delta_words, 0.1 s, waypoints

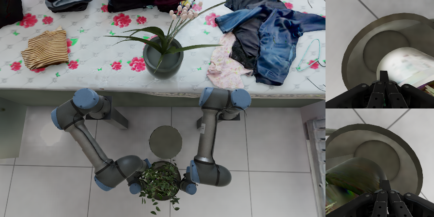R 127 1669 -270, -30 95 1, 73 24 -65, 0. L -107 1669 -267, 29 96 1, 74 -23 63, 0. Camera 1126, 1 97 24, 100 -1 0

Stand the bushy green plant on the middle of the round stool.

R left 5 up 31 near 2 tipleft 1 L right 8 up 34 near 5 tipnear 1 tipright 1 close 1
